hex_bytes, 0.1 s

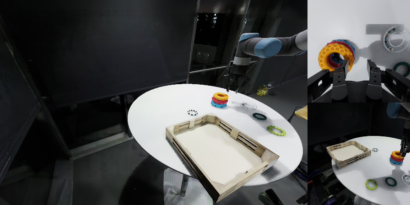R 480 310 697, 0 100 0, 91 0 -42, 38. Camera 430, -1 49 87, 100 2 0

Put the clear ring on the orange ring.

85595B8788008008008EB
